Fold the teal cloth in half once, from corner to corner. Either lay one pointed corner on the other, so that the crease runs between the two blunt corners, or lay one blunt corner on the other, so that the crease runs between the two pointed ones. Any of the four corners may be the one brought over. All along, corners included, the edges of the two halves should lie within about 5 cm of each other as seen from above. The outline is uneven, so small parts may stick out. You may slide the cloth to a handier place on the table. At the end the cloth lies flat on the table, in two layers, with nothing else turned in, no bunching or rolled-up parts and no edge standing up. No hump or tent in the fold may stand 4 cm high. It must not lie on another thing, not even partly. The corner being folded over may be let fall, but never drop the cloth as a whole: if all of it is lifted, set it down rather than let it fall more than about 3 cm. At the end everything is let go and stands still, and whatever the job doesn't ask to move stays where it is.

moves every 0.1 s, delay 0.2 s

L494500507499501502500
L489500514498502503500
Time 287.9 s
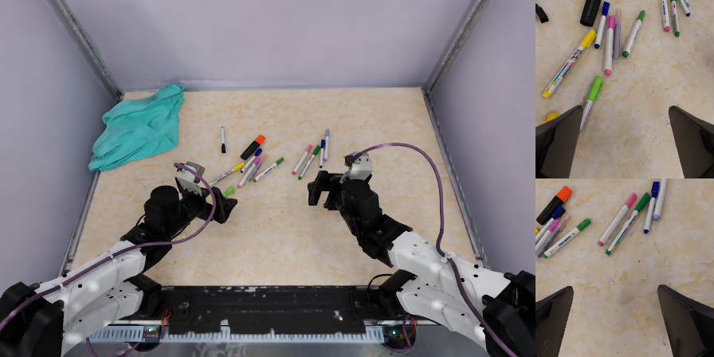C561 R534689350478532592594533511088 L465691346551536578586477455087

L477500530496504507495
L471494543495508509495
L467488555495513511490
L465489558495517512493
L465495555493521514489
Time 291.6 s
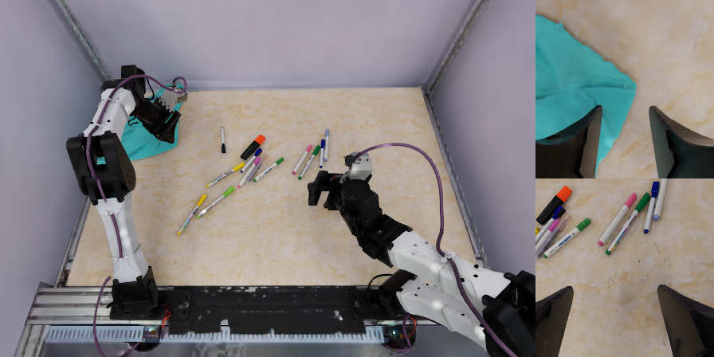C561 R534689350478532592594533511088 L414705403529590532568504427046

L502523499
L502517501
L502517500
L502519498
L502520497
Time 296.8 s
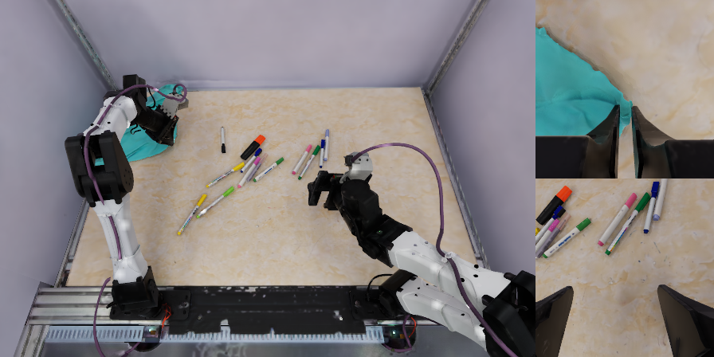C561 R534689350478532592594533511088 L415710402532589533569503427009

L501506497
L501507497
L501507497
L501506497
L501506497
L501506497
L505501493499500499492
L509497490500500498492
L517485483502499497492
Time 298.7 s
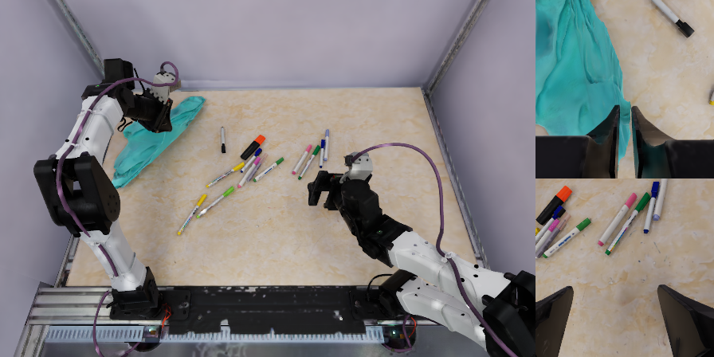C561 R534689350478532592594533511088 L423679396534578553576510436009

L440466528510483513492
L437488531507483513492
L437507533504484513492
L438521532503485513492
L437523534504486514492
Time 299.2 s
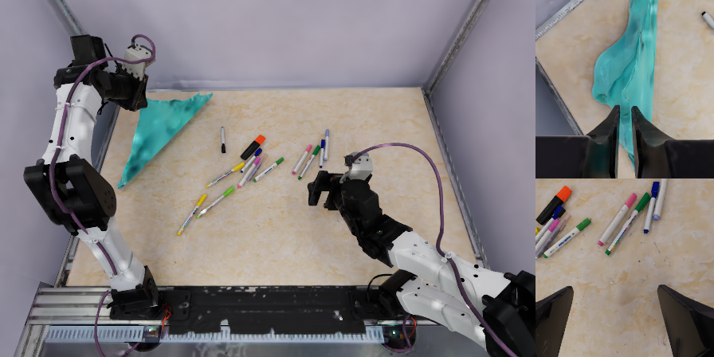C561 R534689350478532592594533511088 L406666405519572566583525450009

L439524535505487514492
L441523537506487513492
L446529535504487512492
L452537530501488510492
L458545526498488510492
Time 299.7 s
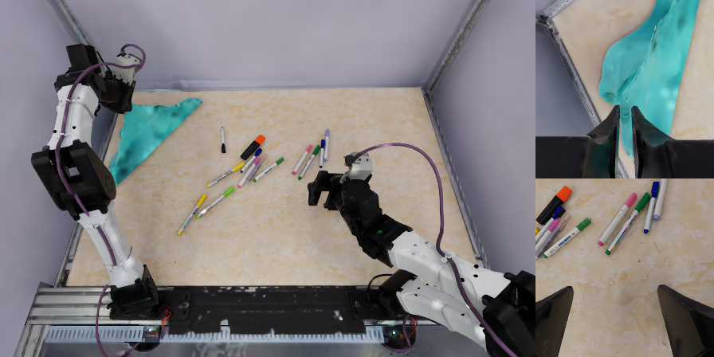C561 R534689350478532592594533511088 L385682416503575566586532460009

L461549522496488510492
L465546518495489510492
L470548512493490509492
L480547504491492507492
L486540499491493506492
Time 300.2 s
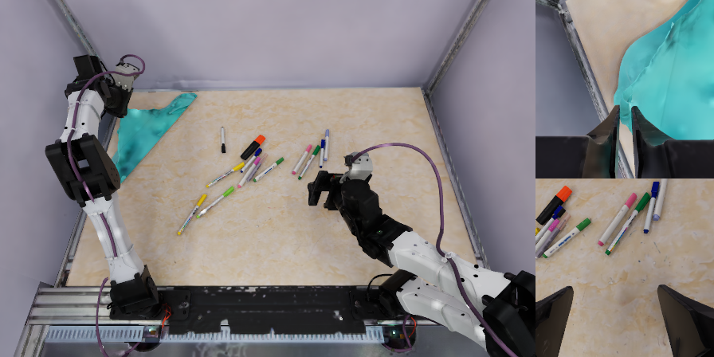C561 R534689350478532592594533511088 L374697424492577564587537466009

L490521497494494506492
L491507497496495505492
L492505496497495505492
L492505496497495505492
L493505497497496505492
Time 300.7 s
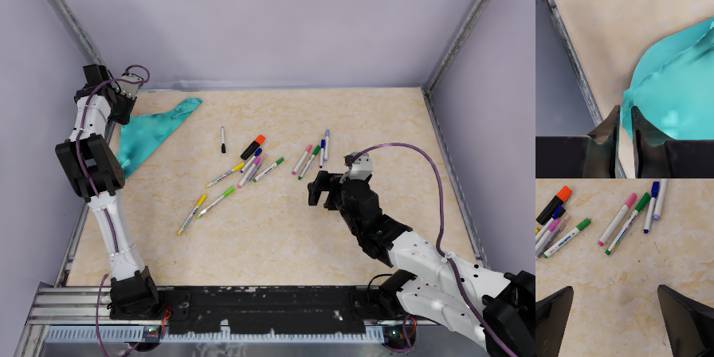C561 R534689350478532592594533511088 L371708425489580559587536466009

L492505496497496504492
L494505497497496504492
L495505497498497503492
L497504497498498502492
L499504498
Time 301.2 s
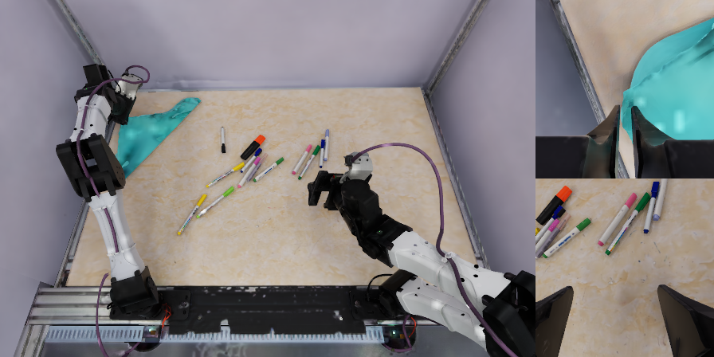C561 R534689350478532592594533511088 L370708425486581557587538468009

L500504498
L501504499
L501503499
L501503499
L501503499
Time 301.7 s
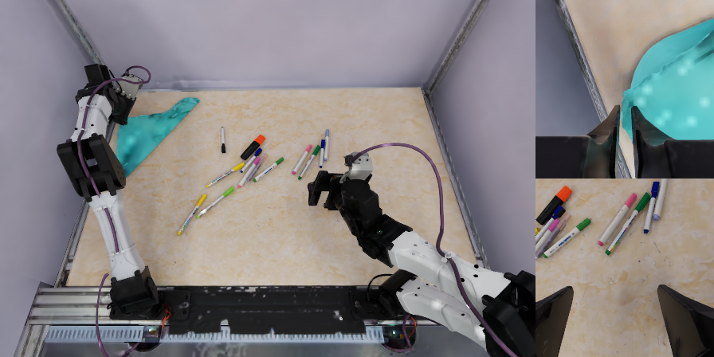C561 R534689350478532592594533511088 L369708424483581557586540468009

L501502499
L501502499
L501502499
L501502499
L501502499
L501502499
L500502499
L500502499
L500500498500500499537
L500498499500500500537
L502492498500500499532
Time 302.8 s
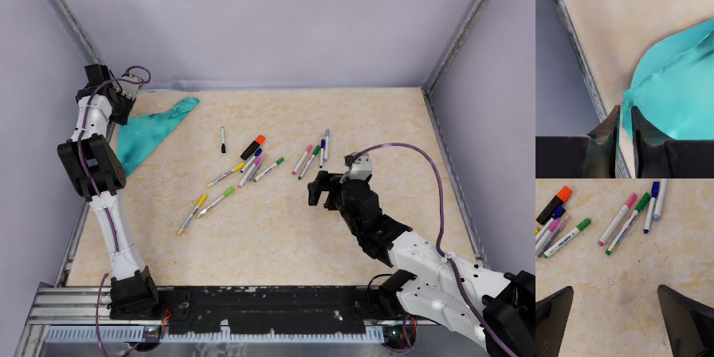C561 R534689350478532592594533511088 L369709424483581556586540468011

L504481500
L511461497
L518444494504500501500
L530430488505500501500
L543415482506500501500
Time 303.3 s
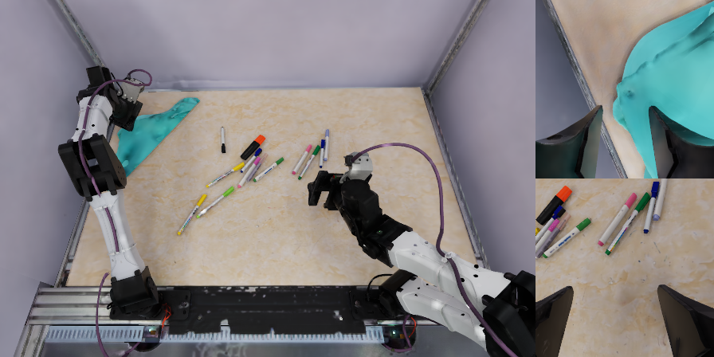C561 R534689350478532592594533511088 L370711421484584552587537467045

L549410479509500501500
L550413477510500501500
L539432480509499501500
L527451485507498501500
L514468491506498500500
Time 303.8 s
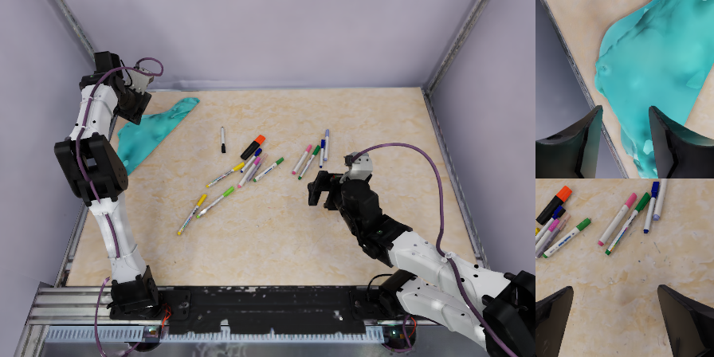C561 R534689350478532592594533511088 L385693414485584551586537465045

L505477494505498500500
L502476496506498500500
L502471499507499500500
L502470500508499500500
L502470500508499501500
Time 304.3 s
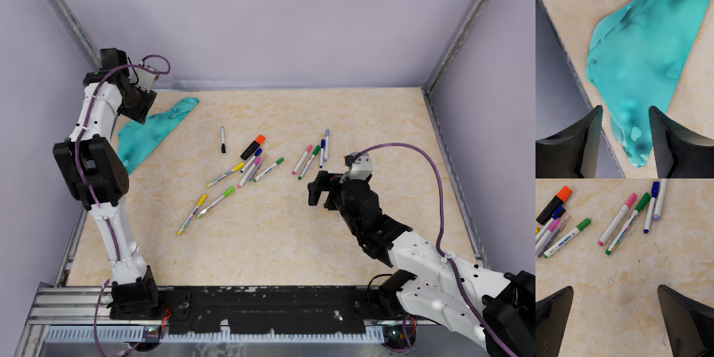C561 R534689350478532592594533511088 L390690411484585550586537465045

L502471500508500501500
L501474502507500501500
L501481505506500501500
L501492506504500500500
L501501505
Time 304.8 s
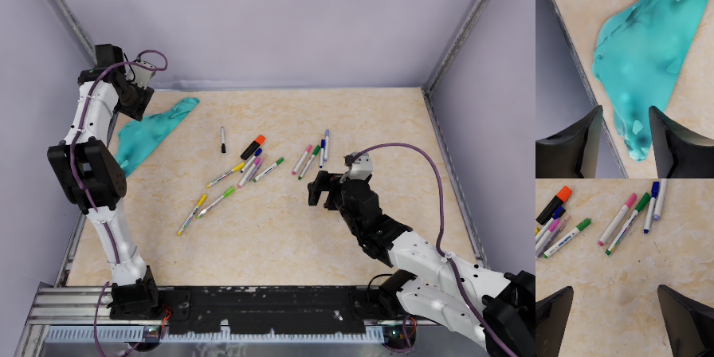C561 R534689350478532592594533511088 L390684410483582554586539468045

L501503504
L501504502
L501504501
L500505501
L500505500
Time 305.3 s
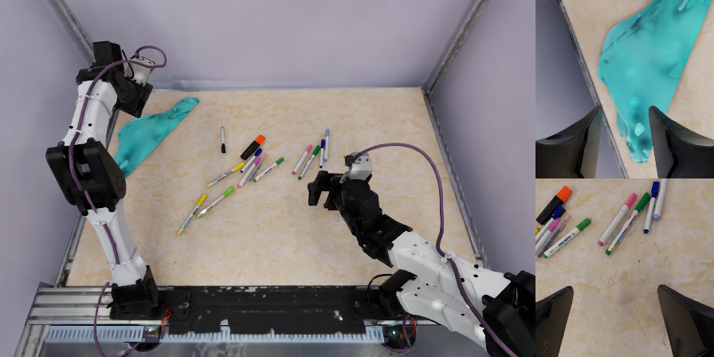C561 R534689350478532592594533511088 L390681412483581557586540469045

L500505500
L500505500
L500505500
L500504500
L500504500
L500504500
L500504500
L500504500
L500504500
L500503500
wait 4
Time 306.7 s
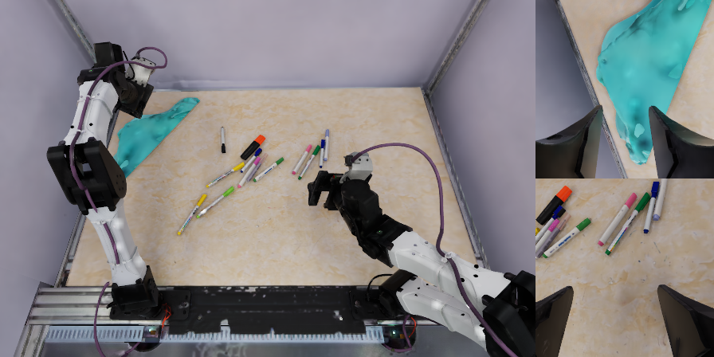C561 R534689350478532592594533511088 L390683412483581556586540469045

done
